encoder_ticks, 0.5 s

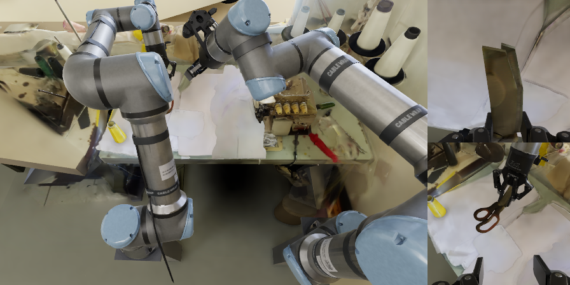R joints 120 -92 98 -128 -79 -17, 428 127 389, 36 43 -83, 76 -65 0, 58. L joints -79 -126 -68 -107 87 -6, 594 294 136, -50 -14 -85, 28 -96 -1, 32. Camera -123 50 939, 48 3 -88, 3 -100 -2
3414,1000,3163,590,1147,1857,58,1146,610,1275,827,3043,1984,32

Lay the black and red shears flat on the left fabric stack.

3414,1000,3163,590,1147,1857,57,1153,455,1343,880,3160,2172,0
